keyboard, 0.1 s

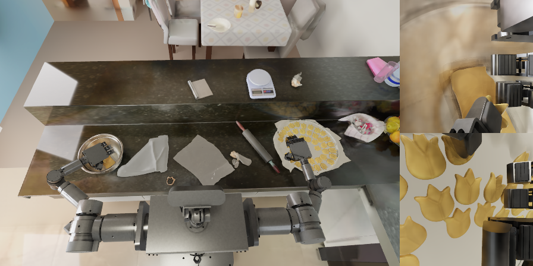R 599 1222 598, 1 96 28, -35 26 -90, 41, tips -59 -66 137, -70 -116 137, -44 -130 133, -6 -90 63. L -568 1192 524, -37 93 8, 36 6 93, 5, tips -57 98 110, -55 110 109, -29 127 116, -11 105 32. Camera 1257, 1 86 51, 100 -2 0

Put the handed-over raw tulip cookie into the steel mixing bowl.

L> f2 s1 x1
